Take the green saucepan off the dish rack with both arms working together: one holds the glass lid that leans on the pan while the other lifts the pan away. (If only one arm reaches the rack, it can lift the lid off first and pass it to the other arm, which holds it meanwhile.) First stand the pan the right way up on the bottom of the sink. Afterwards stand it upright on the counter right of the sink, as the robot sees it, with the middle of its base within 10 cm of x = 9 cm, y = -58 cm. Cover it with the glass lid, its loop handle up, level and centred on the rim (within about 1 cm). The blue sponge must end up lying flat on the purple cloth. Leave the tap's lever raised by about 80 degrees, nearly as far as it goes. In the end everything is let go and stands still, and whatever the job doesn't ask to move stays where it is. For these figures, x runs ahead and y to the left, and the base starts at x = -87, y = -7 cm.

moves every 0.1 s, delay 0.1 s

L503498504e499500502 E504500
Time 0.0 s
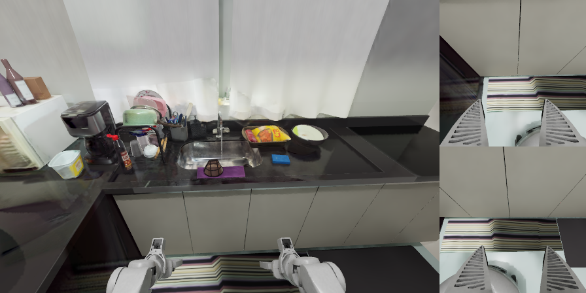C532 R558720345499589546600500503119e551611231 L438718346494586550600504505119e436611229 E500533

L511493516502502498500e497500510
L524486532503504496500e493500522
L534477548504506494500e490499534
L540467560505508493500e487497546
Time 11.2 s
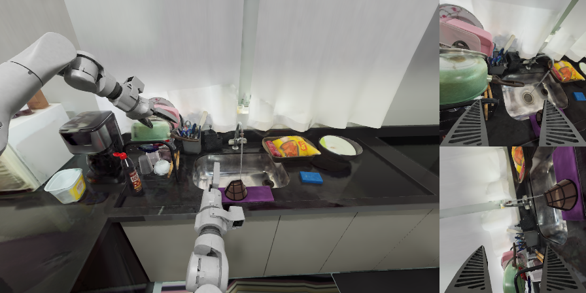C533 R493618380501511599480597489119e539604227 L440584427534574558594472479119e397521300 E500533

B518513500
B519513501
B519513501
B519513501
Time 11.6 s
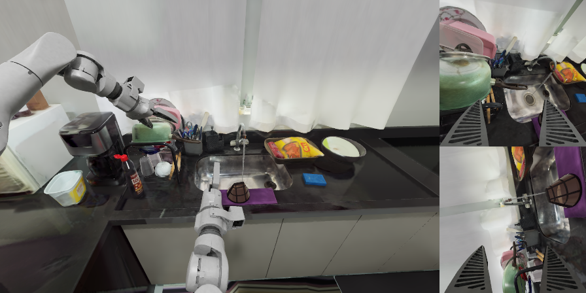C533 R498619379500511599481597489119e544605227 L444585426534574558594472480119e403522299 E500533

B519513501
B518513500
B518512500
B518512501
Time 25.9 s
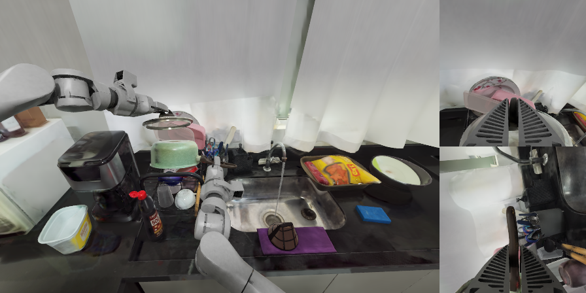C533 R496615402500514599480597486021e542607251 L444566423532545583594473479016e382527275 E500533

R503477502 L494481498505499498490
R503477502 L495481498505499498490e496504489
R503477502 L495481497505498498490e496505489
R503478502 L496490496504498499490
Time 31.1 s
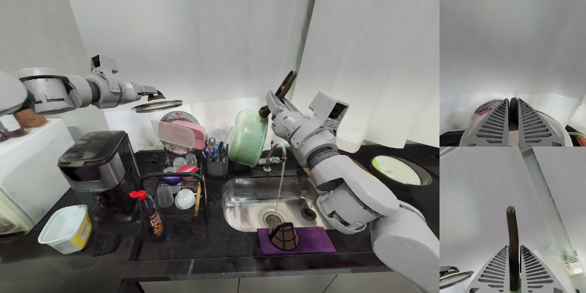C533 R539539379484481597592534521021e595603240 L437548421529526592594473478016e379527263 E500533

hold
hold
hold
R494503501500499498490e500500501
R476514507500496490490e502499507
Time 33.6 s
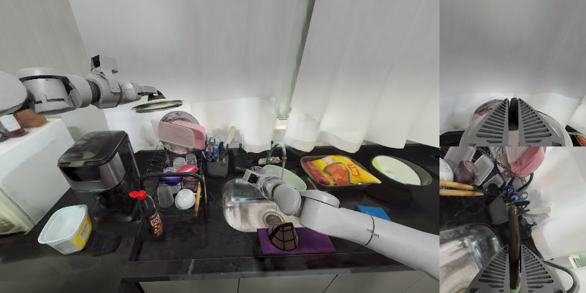C533 R534632401483544588542423547021e607590268 L437548421529526592594473478016e379527263 E500533

hold
hold
hold
R501503501499501500490e497501501
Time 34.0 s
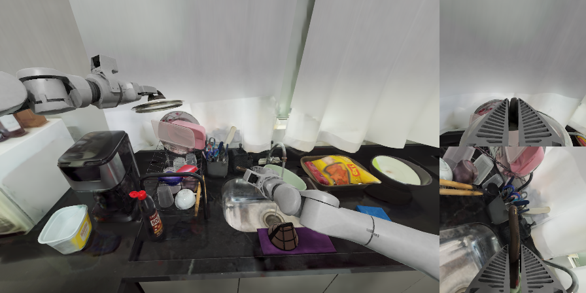C533 R534632401483544588542422547021e606590268 L437548421529526592594473478016e379527263 E500533

R502515505498501499490e493504503
R502530510498502498490e488507506
R500543513497502497490e482509509
R499548516497502496490e477510512
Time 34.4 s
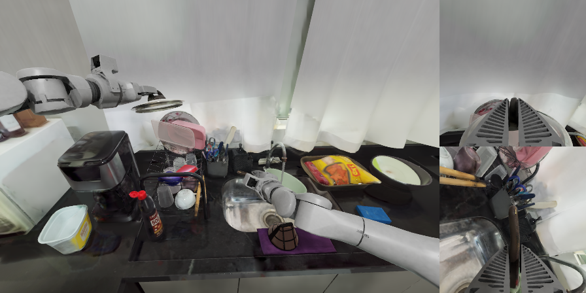C533 R536645403487548587540423549021e602592270 L437548421529526592594473478016e379527263 E500533

R499552516497501494490e474511514
R496554514497500492490e472510514
R495551513497499492490e470509515
R494545512498498492490e471507514
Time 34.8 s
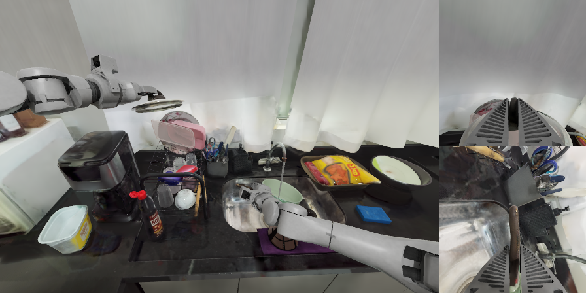C533 R537668407494554584532421553021e592596274 L437548421529526592594473478016e379527263 E500533

R494538510499497491490e473505513
R493530507499497492490e477503511
R495518508500498494490e482501509
R496508507501498496490e488500506
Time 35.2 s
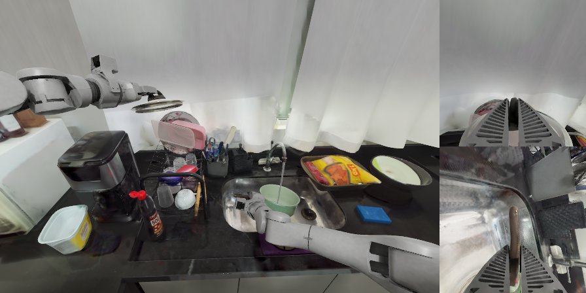C533 R536682409497556583521419555021e584598277 L437548421529526592594473478016e379527263 E500533

R497500505e495500503
R497497503
R498497502
R498497502
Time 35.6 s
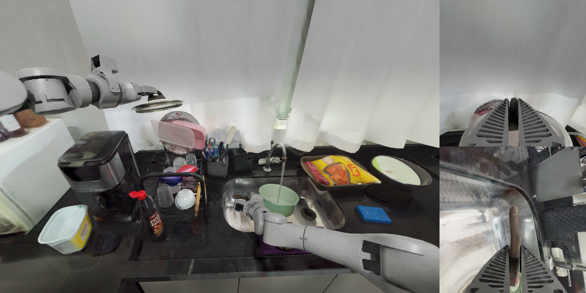C533 R535683410497555583519418555021e582598278 L437548421529526592594473478016e379527263 E500533

R498497502
R498498501
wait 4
R502504503497502499490
R505509505495503497490
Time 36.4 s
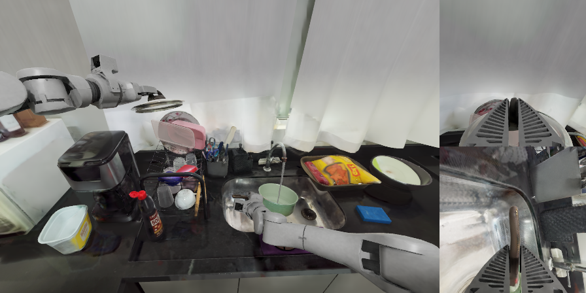C533 R535683411498556583519419555021e580598280 L437548421529526592594473478016e379527263 E500533

R507512506494504497490
R506511505494504497490
R504511506493505497490
R502511507492505496490
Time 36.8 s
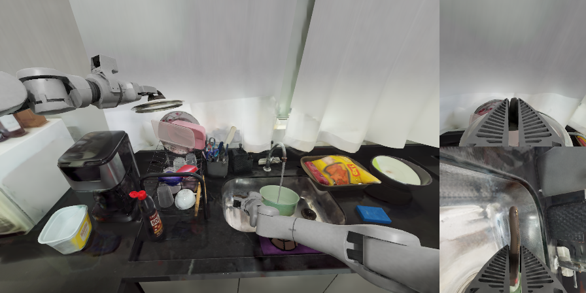C533 R537688414505562578518422561021e573597284 L437548421529526592594473478016e379527263 E500533

R501511508492505496490
R499510507495503498490
R498511505
R497511501
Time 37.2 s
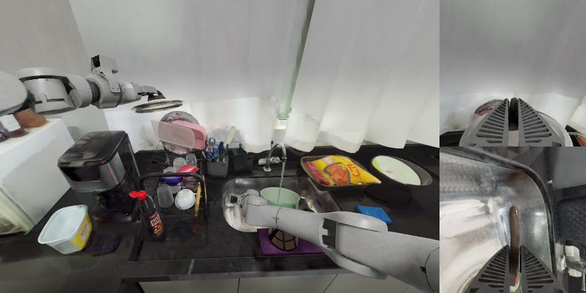C533 R538692417511567574517426565021e564595289 L437548421529526592594473478016e379527263 E500533

R498508498
R499507494
R500510490
R500514487
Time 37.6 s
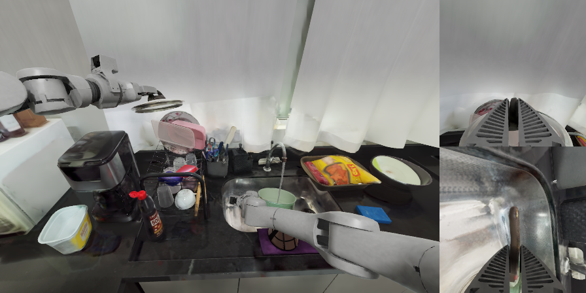C533 R537694417511566574517425564021e561595288 L437548421529526592594473478016e379527263 E500533

R500518485
R501518485
R501514488498501500522
R501510490498501500522
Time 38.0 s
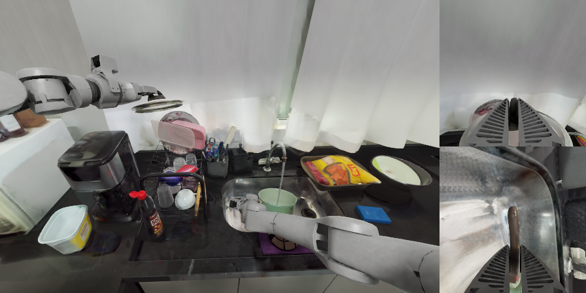C533 R537697415511566575516425564022e560596287 L437548421529526592594473478016e379527263 E500533

R500508492498501501520
R500506493
R500505494
R500505494
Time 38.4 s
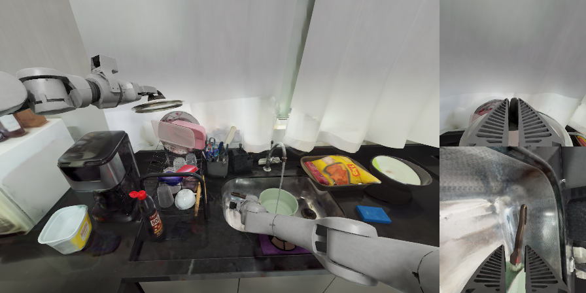C533 R537698414511566574517425564041e560596286 L437548421529526592594473478016e379527263 E500533

R501504495
R500499492
R500494489
R501491487
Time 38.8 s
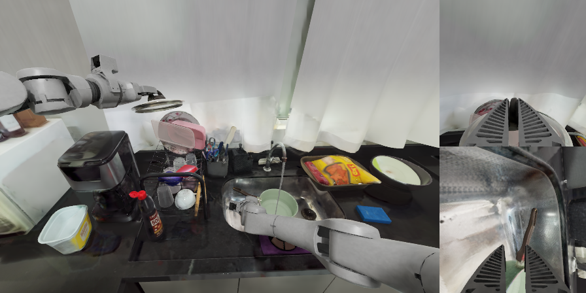C533 R536697412510567574517426565041e562597286 L437548421529526592594473478016e379527263 E500533

R502492488
R501491490
R501489491
R501487491
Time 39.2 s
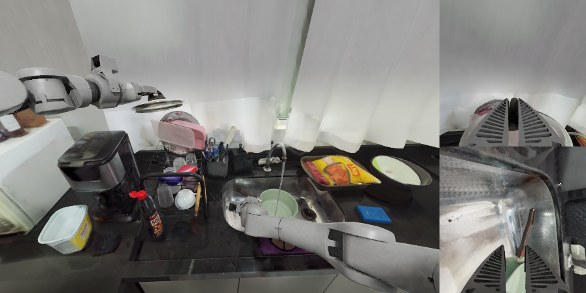C533 R536693408510567574517426565041e568597284 L437548421529526592594473478016e379527263 E500533

R501487491
R501490493
R501489495500500500514
R500487496500500500514
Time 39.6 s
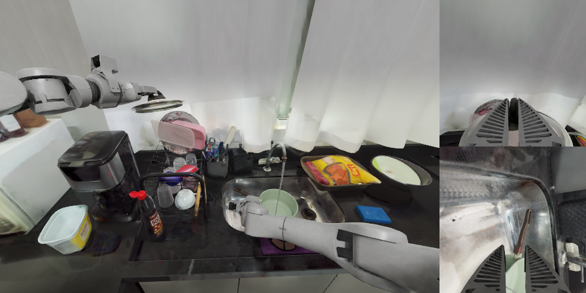C533 R535688405510567574517426565047e573597284 L437548421529526592594473478016e379527263 E500533

R500486496500500500508
R500484498
R500483499
R500482500
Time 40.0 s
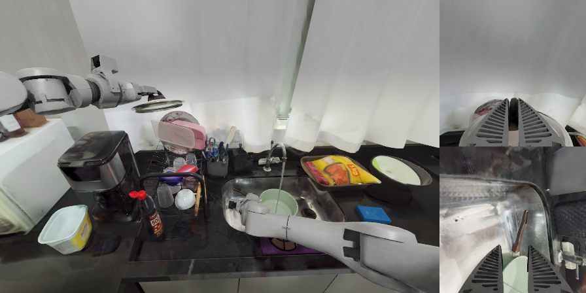C533 R535683404510567574517426565054e576596284 L437548421529526592594473478016e379527263 E500533

R499482499
R500488500
R501488501500501501519
R502486501500501502519
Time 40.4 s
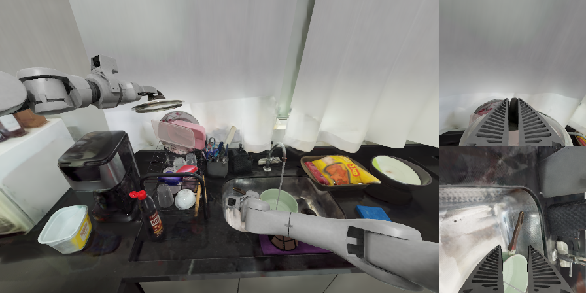C533 R534679403510567573518426565062e578595285 L437548421529526592594473478016e379527263 E500533

R502482501500501502511
R502482500500500502500
R502482501500500502500
R502482501501501502500
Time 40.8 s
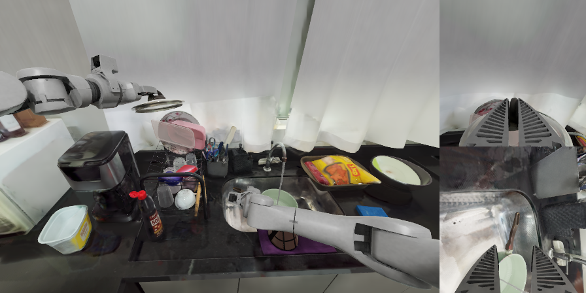C533 R534673403508568573521427565072e581594285 L437548421529526592594473478016e379527263 E500533

R502484501
R502486500500501503528
R504485500500501505528
R505484501501500505516
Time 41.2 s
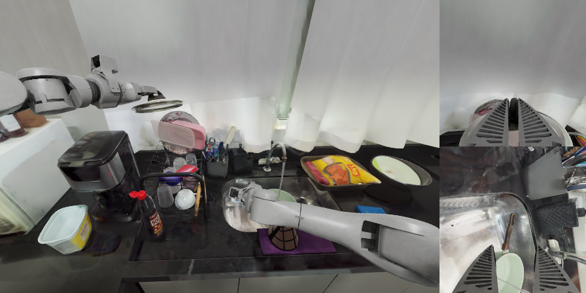C533 R535666404506567574525427564097e584593286 L437548421529526592594473478016e379527263 E500533

R504487499500500505500
R502487499500500505500
R502486500500500505500
R501490499500500504500
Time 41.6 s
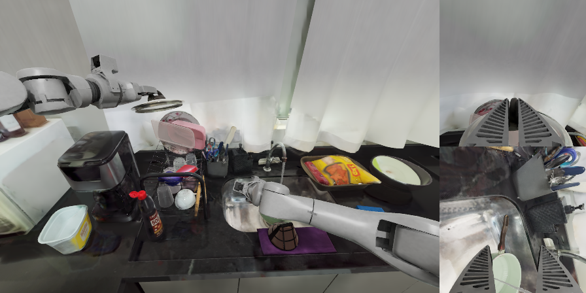C533 R536661404502567574530429564099e589592285 L437548421529526592594473478016e379527263 E500533

R501495499
R499500498
R498500499
R498500499
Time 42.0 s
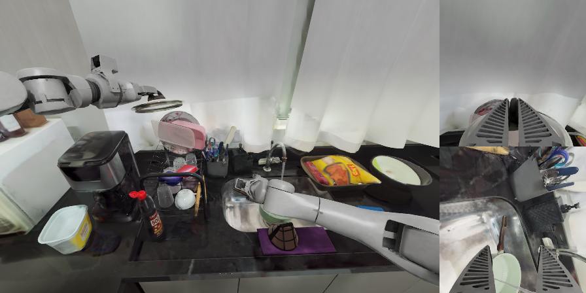C533 R537660404501567574531429563099e591591284 L437548421529526592594473478016e379527263 E500533

R498500499
R498499499
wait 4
R499500499500500501500e500500498
R497503496499500504500e501502495
R494507492497500507500e503505489
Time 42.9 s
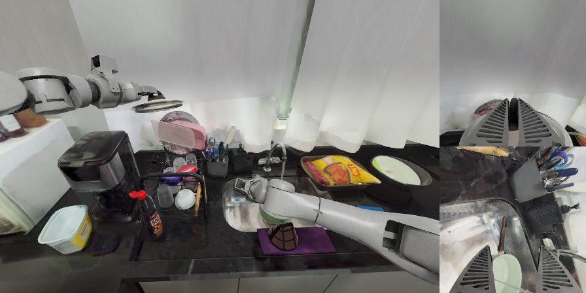C533 R536659404499567574533430564099e591592283 L437548421529526592594473478016e379527263 E500533

R493511489496500510500e504507484
R492511486496499512500e506509479
R493511483495499514500e509510473
R495509481496498514500e510510469
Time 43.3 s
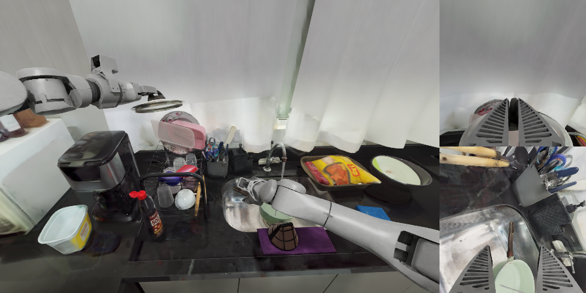C533 R532662400486571570544441568099e594595276 L437548421529526592594473478016e379527263 E500533

R499504480497498514500e512509465
R504500477497497514500e515507462
R510496476499496513500e516504459
R515492474500495511500e518501457
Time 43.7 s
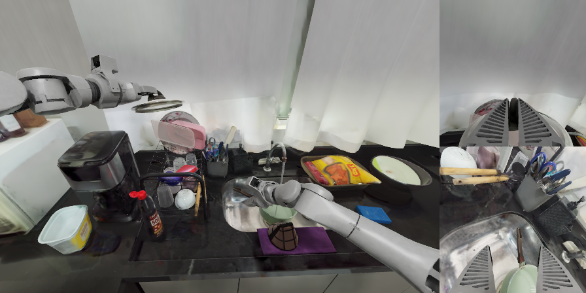C533 R534659395470568567553453571099e599597263 L437548421529526592594473478016e379527263 E500533

R519488470501493509500e518498457
R521484468502492506500e519494457
R522483464502490503500e519491459
R522481462502489501500e519488461
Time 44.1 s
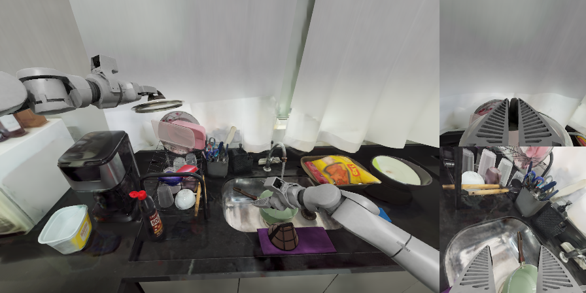C533 R542649385456561565550456575099e606595248 L437548421529526592594473478016e379527263 E500533

R521481460503488498500e518485463
R517483458502488496500e518483466
R514485457502487495500e516482470
R511486459502487494500e515481474
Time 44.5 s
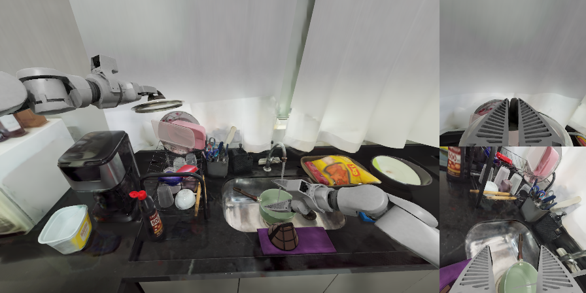C533 R551638372447560561536451579099e613589236 L437548421529526592594473478016e379527263 E500533

R508489461501487494500e513482478
R506492465500489494500e511484482
R504494471500491494500e509486486
R502497477500493495500e506489489
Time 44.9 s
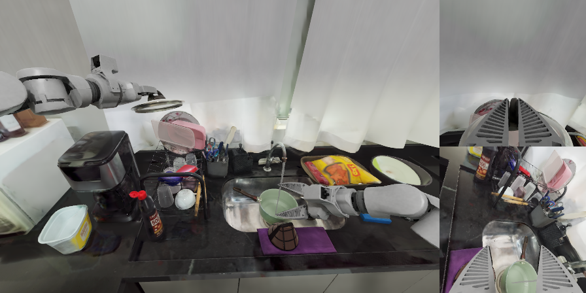C533 R554633359443563554520447583099e618583230 L437548421529526592594473478016e379527263 E500533

R502499486500495497500e504493493
R501501494e502497497
R502501498
R502501499
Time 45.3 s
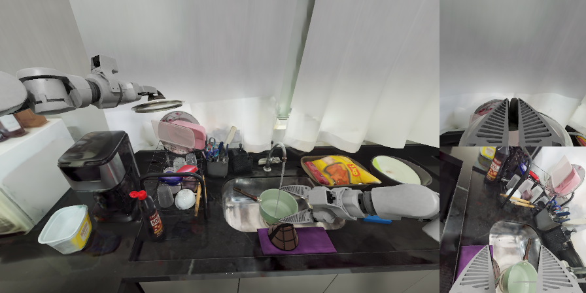C533 R554633356442564551515447583099e619581228 L437548421529526592594473478016e379527263 E500533

R502501500
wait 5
B500497505
B498492510
B497487515
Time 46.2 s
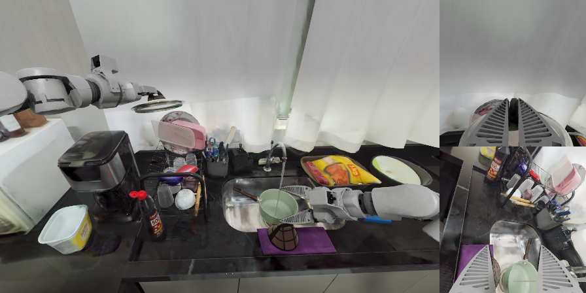C533 R554633356443564551514447583099e620581229 L436548421529526592594473479016e379527262 E500533

B495483518
B494481519
B493480519
B492480519
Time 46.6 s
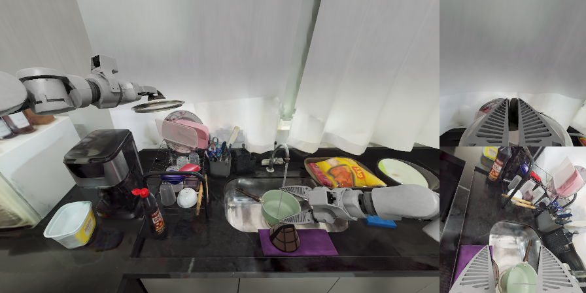C533 R555632357442564550513447584099e622580230 L437546420528526592594473480016e381525262 E500533

B492479519
B492479518
B492479518
B492479519
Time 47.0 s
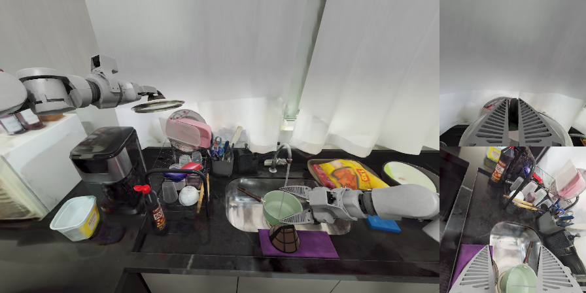C534 R554634355442564550514447584099e621582228 L436548419528526592594473480016e380527260 E500533

B492479519
B492480519
B492480519
B492480519
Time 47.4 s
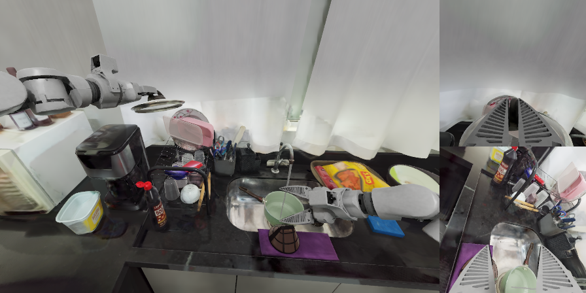C533 R555630353442564550513447584099e622578226 L436545416527526592594473480016e381524257 E500533

B492480519
B492479518
B492479518
B492479518
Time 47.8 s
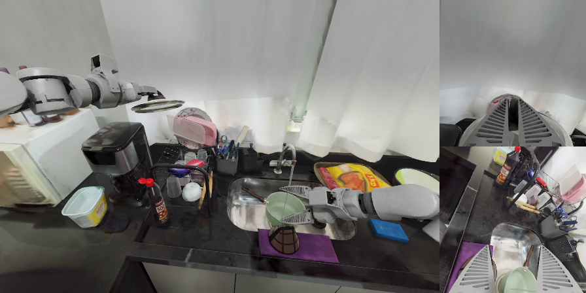C533 R553634356442564550513447584099e620582229 L435549420528526592594473480016e379528261 E500533

B492479519
B492479519
B492480519
B492480519
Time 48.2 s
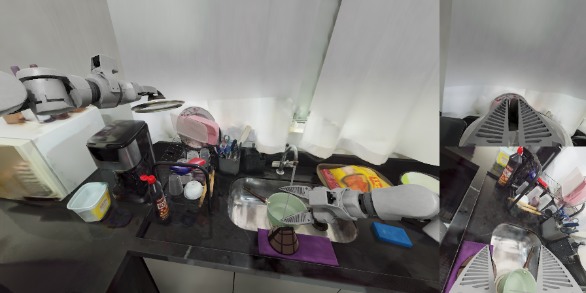C533 R555632357442564550513447584099e623580231 L437547420527526593594473480016e382526261 E500533

B492480519
B492480519
B492479519
B492479519
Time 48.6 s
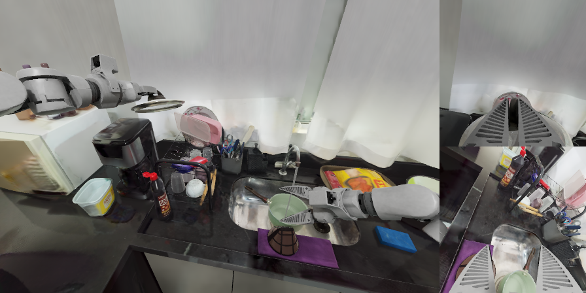C533 R550636358442564550513447584099e618584232 L431550421527526593594473480016e377529262 E500533

B492479519
B492480519
B492480518
B492480518
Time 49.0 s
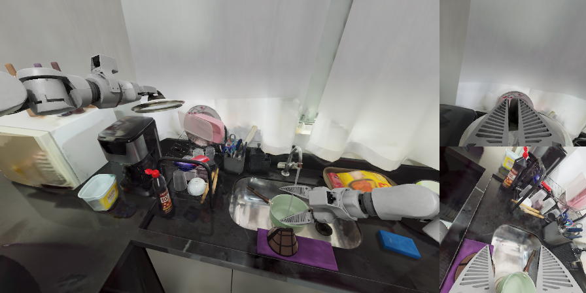C533 R554633359442564550513447584099e622581232 L436547422527526592594473480016e381527263 E500533

B492480518
B492480519
B492480519
B492480519
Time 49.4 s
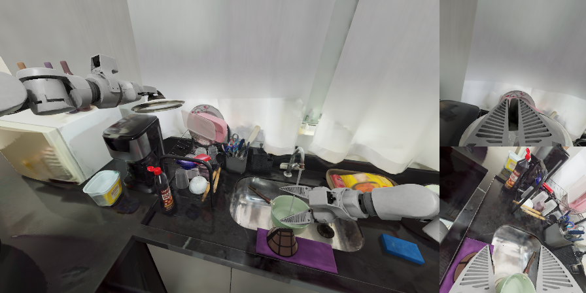C533 R554633356442564550513447584099e621581230 L435548419527526592594473480016e380527261 E500533

B492480519
B492480519
B492479519
B492479519
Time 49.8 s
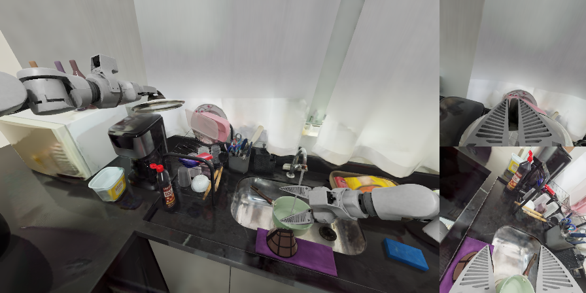C533 R553636358442564550514447584099e620584231 L435551422528526592594473479016e379530264 E500533

B492479519
B492479518
B492480518
B492480519
